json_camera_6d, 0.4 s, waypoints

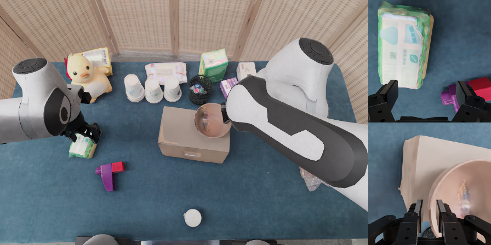R 141 -10 691, -27 36 89, -96 -8 -26, 16. L -335 57 771, 0 55 83, 100 8 -5, 65. Camera 848, 1 -36 -93
{"right": {"position": [0.141, -0.010, 0.691], "rotation": [0.016, 0.931, -0.365, -0.962, -0.085, -0.259], "gripper": 0.016}, "left": {"position": [-0.335, 0.057, 0.771], "rotation": [0.095, -0.828, 0.552, 0.995, 0.078, -0.054], "gripper": 0.065}}

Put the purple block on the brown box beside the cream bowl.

{"right": {"position": [0.140, -0.007, 0.693], "rotation": [0.016, 0.932, -0.362, -0.961, -0.085, -0.264], "gripper": 0.030}, "left": {"position": [-0.272, 0.120, 0.730], "rotation": [-0.173, -0.639, 0.750, 0.982, -0.170, 0.081], "gripper": 0.062}}
